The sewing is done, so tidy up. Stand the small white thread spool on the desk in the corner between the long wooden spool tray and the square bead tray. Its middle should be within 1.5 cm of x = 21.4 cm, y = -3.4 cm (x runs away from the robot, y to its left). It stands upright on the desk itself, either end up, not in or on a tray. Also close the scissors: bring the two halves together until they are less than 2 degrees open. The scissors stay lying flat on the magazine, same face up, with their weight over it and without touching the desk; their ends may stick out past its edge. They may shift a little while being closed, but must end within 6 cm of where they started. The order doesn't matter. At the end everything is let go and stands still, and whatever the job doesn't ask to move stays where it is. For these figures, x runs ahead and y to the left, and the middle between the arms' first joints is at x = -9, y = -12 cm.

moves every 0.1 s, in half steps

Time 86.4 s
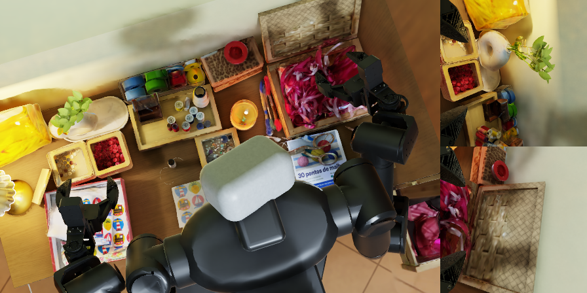C581 R572873365456560567584501554093e596862249 L417874291496558582600499506093e468834170

R503504499501498498500e503498497
R506512494502494488500e512494489
R512528483499486477500e524486478
R508544469498476466500e533478468
R510558455497468457500e540470458
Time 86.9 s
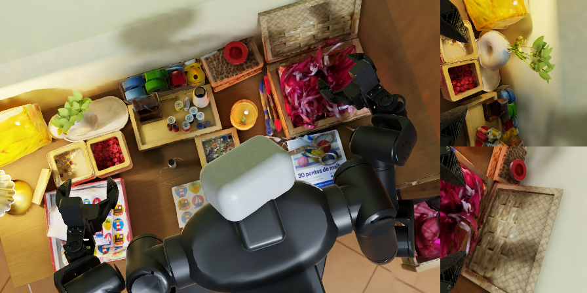C581 R574878362460567563575484564093e601859245 L417874291496558582600499506093e468834170

R507574437492460451500e547464452
R504586422487454448500e550456453
R502594402484446445500e550450453
R503598385480440445500e550446455
R511600373475440446500e548444461
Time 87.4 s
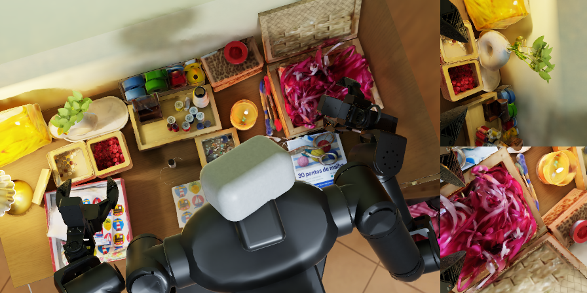C581 R576898341475588540525467591093e613848234 L417874291496558582600499506093e468834170

R516592369472442449500e544446468
R518580369471446457500e538450472
R520562385475454465500e530456478
R521546408479464472500e522466484
R512528441486478485500e513478492
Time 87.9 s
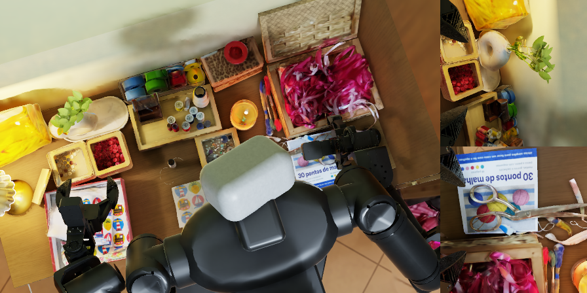C581 R581914315495599515478484596093e620838229 L417874291496558582600499506093e468834170

R506512475494492494500e506490495
R502504492
hold
hold
hold
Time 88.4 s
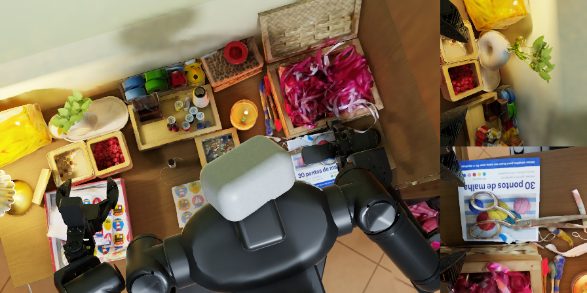C581 R581915313496599513476486596093e621837229 L417874291496558582600499506093e468834170

R499504497500500500488
R497508497498500499488
R494508498498500499490
R492508498498500499480
R492508498497500501484
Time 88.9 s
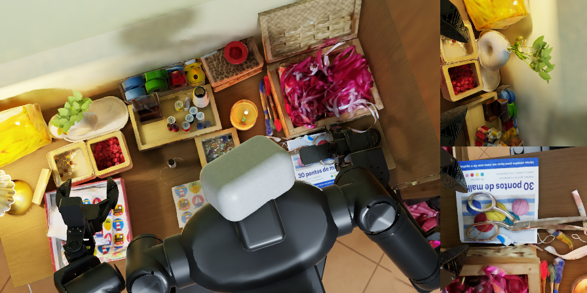C581 R580916313497599512476487596075e620838229 L417874291496558582600499506093e468834170

R492510498496500501488
R494508498498500499495
R494508500498500499484
R492510499498500499485
R492510499498500499488
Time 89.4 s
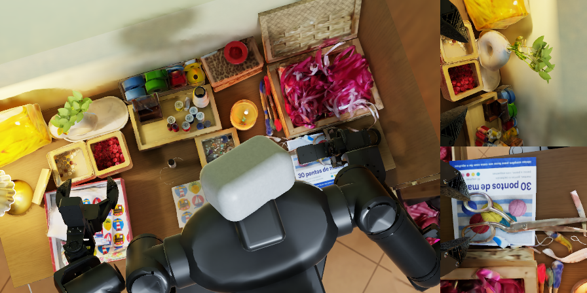C581 R579918312498599510476490596054e619840231 L417874291496558582600499506093e468834170

R492508498
R494508498497502501492
R496510499496502501493
R496510499496500499494e505506516
R496508501e508504515
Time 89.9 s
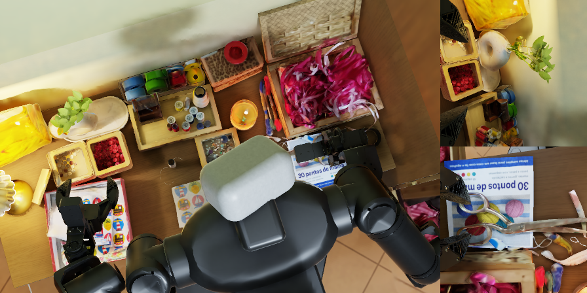C581 R578921312498600507476492597045e619842233 L417874291496558582600499506093e468834170

R496508499
R498510499498500499500
R500510500496500499500
R499508502
R499510502
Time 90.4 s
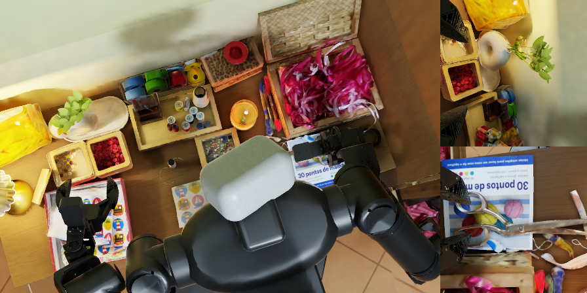C581 R578923312499600506476494597045e619843235 L417874291496558582600499506093e468834170

R498510499
R497512501
R497508501e507500511
R497508501e509500511
R498510499
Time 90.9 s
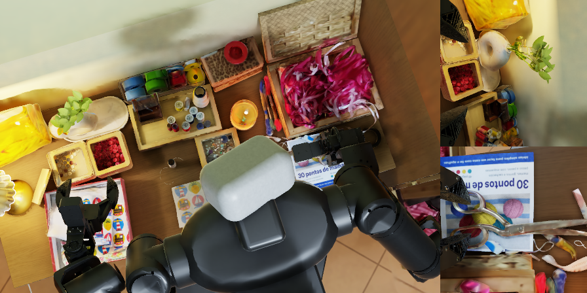C581 R578925312499600506476494597045e620843236 L417874291496558582600499506093e468834170

R498512499
R498508499
R497508501
R497510501
R498512499
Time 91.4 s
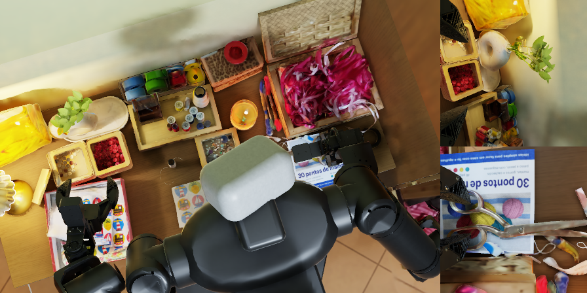C581 R578927312499600506476494597045e620843236 L417874291496558582600499506093e468834170

R498510499
R500500500
hold
hold
hold
R502496501500500500491
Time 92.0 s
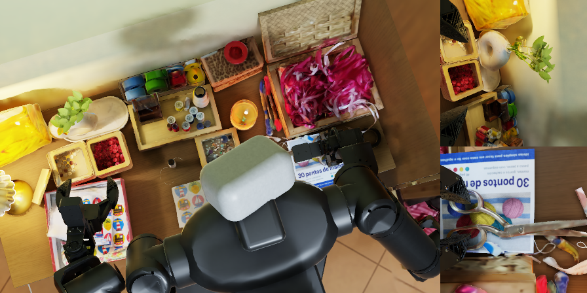C581 R578927312499600506476494597045e620843236 L417874291496558582600499506093e468834170

R504492501500500500491
R504494501500500500465
R503498499500500500469
R501500498500500500478
R500500500500500500493
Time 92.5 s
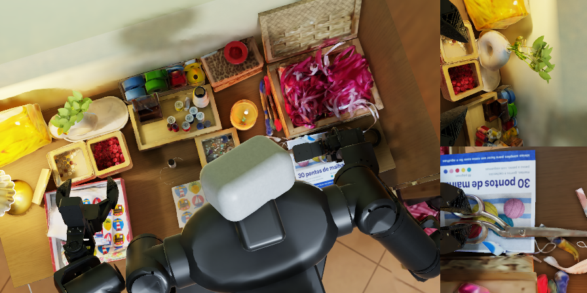C581 R578926312499600506476494597015e620843236 L417874291496558582600499506093e467834170

R500500500500500500494
R502500501500500500494
R500500500500500500494
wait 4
R500500500500500500514 L522518505496510501494
R500500500500500500511 L542534507491518503494
R500500500500500500509 L560546509487524502486e431460478
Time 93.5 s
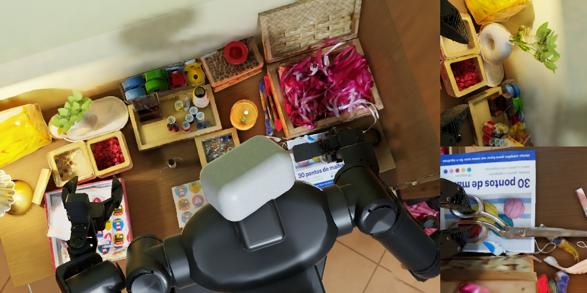C581 R578926312499600506476494597024e620843236 L422877292500561579600501499088e463833169

L564548510487526502488e419460483
L559548506487526502492
R500490500502500501500 L559548506487524502488
R500480500504500501500 L560548509487524502490
R502478501506500502500 L560544510489524503492
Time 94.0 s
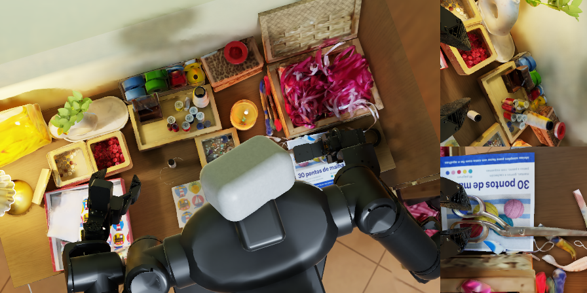C581 R578924312498600507476493597025e621842235 L436889294514570570597503477071e446828169

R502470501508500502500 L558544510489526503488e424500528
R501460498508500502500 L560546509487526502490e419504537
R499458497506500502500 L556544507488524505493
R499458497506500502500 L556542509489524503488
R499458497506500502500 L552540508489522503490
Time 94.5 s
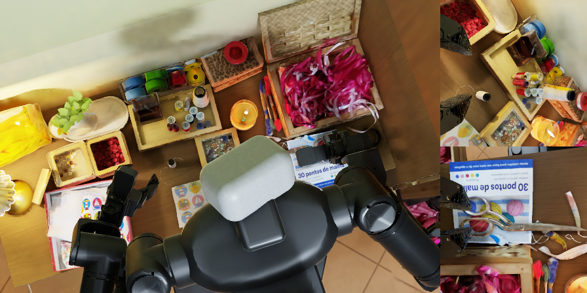C581 R578915312496599513475486596025e623837231 L450900296525577558591502458057e429830178

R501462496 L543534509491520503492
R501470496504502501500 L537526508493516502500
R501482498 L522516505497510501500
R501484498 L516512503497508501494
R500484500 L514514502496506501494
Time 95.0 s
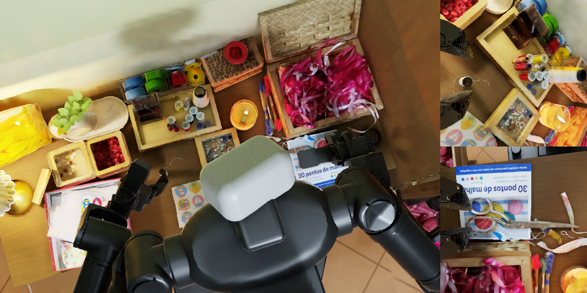C581 R578909311496599515476484596025e623834228 L457905297530580552586501449050e422834186

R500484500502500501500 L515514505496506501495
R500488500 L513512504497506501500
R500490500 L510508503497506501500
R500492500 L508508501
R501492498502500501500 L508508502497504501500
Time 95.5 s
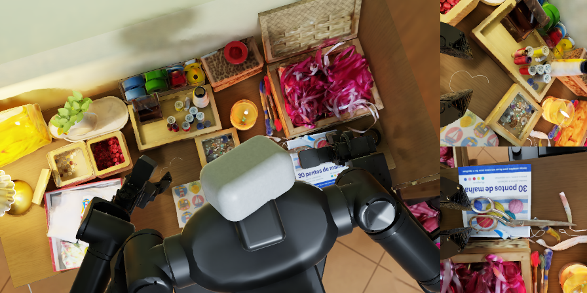C581 R578906311495599516476483596025e624833228 L460908298532581548583500445046e419835191

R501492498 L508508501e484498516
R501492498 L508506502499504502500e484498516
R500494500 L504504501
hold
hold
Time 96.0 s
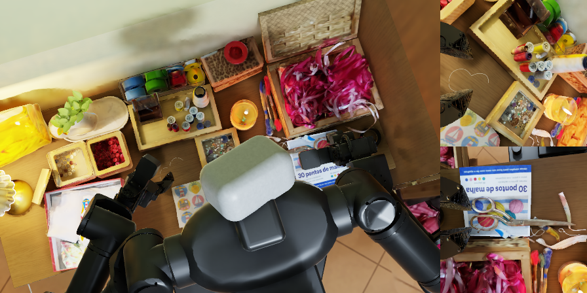C581 R578905311495598517476482595025e624832227 L461909298532582547582500443046e417835192

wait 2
L488506486
L478512470
L466522454
L468522454
L471518459
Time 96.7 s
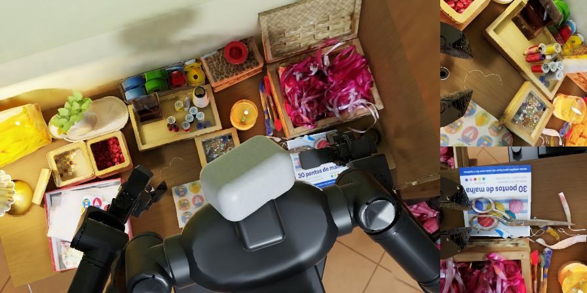C581 R578905311495598517476482595025e624832227 L456911291533582548582501443046e417828185

L478518470
L484520478
L488520484
L492514487
L493510489
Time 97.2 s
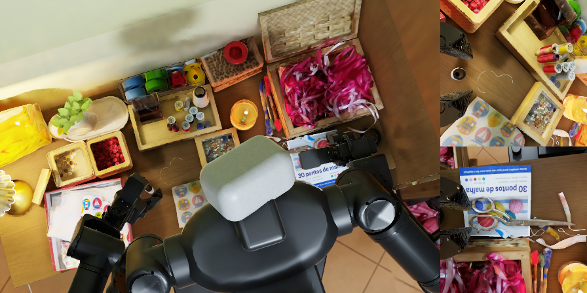C581 R578905311495598517476482595025e624832227 L453915287532582547582501443046e418824182

L494510492
L495510494
L497510495
L498510493
L498510493
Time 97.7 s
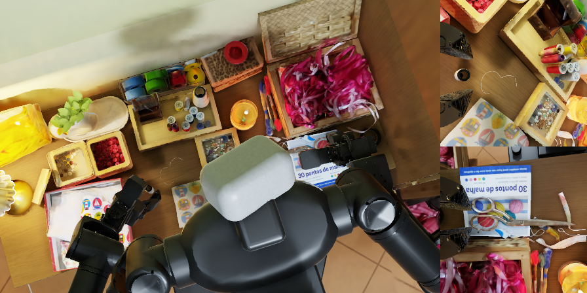C581 R578905311495598517476482595025e624832227 L451917286532582547582501443046e418824182

L498508493
L501506496498500499465
L501502496498500499465
L501500498500500500472
L500500500500500500488
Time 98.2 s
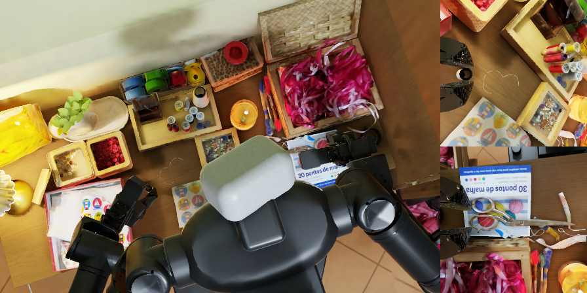C581 R578905311495598517476482595025e624832227 L452918286532582547582500443019e418824182

L500500500500500500492
L500500500500500500492
L500500500500500500492
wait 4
L501480503
L503460505
L518450522
L532452537
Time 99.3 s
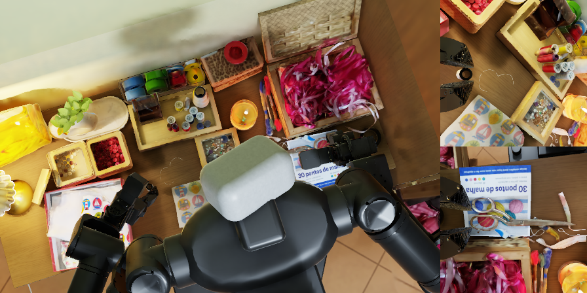C581 R578905311495598517476482595025e624832227 L453912287532583546582500443019e418825183

L545464556
L550478562
L547488557
L548490559
L552494561
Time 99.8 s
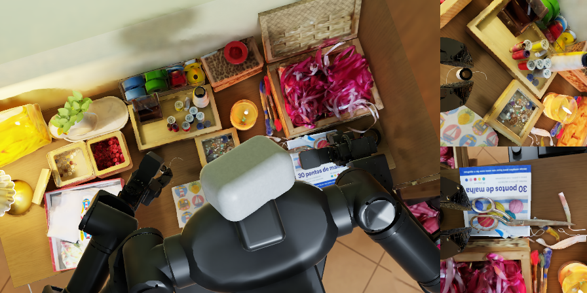C581 R578905311495598517476482595025e624832227 L464908300532583546582500443019e417839197

L549496557
L550500556
L549506557
L548506555
L531502535
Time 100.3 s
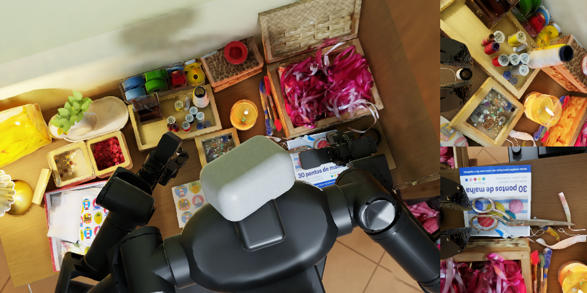C581 R578905311495598517476482595025e624832227 L474909313532582547582500443019e422852213

L522512524
L515524519e500506521
L517524518e500506521
L512520514
L510514514
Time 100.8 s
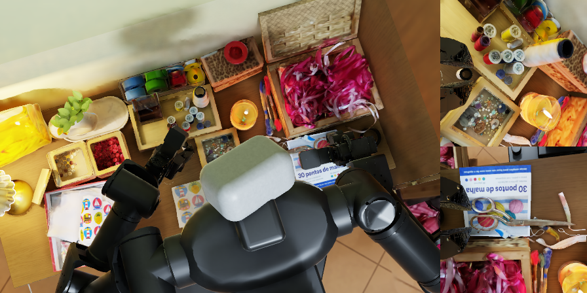C581 R578905311495598517476482595025e624832227 L478914317532582547582500443019e423854218

L508514509
L505512506
L503512503
L501510503
L501510503
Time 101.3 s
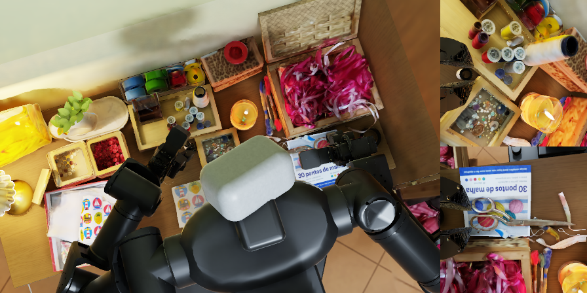C581 R578905311495598517476482595025e624832227 L479917318532582547582500443019e424854219

L501510503
L502510501
L502506501e491494503
Le491494503
L496504499
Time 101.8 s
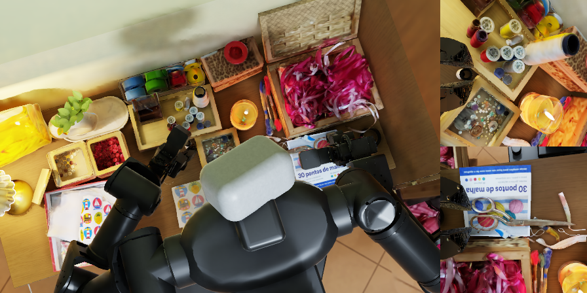C581 R578905311495598517476482595025e624832227 L479918318533582547582500443019e423854219

L496502499
L496502499
L498504499
L498502499
hold
L499502497500500500514
L499502497500500500511
L498502499500500500509
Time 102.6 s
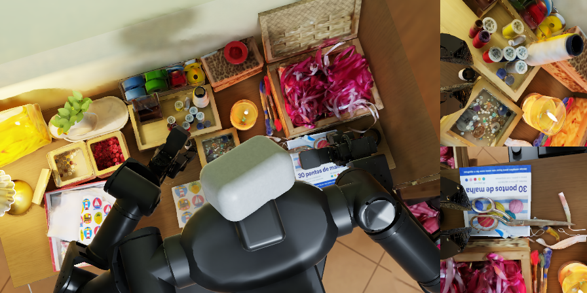C581 R578905311495598517476482595025e624832227 L479919318532582547582500443028e422854219

L503496503
L503496503
L501496503
hold
L496482492
L490466484
